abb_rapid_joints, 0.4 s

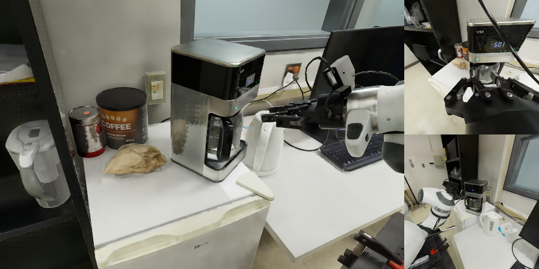R joints 64 -79 -93 -161 -150 153 -110, 482 48 386, 87 29 -39, 31 -95 -3, 47. Camera 159 506 659, 66 -53 -54, -59 -81 7
MoveAbsJ [63.6,-79.3,-93.3,-161.1,-149.6,153.0,-110.2], vmax, fine, tool0;
g_MoveTo 47.3;

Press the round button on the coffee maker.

MoveAbsJ [56.6,-75.4,-91.6,-165.0,-147.2,157.9,-112.6], vmax, fine, tool0;
g_MoveTo 87.2;
